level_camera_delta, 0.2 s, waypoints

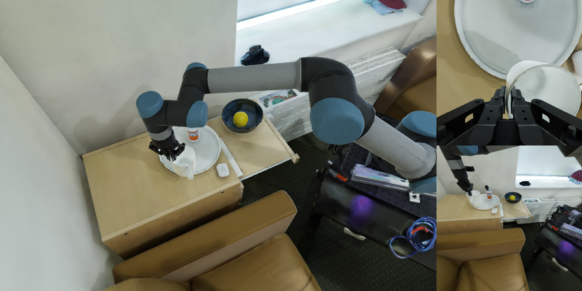R -170 875 522, 8 100 -1, 99 -8 -11, 6. Camera 1042, 0 84 55, 100 0 0

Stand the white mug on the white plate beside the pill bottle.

R498500571500500500494
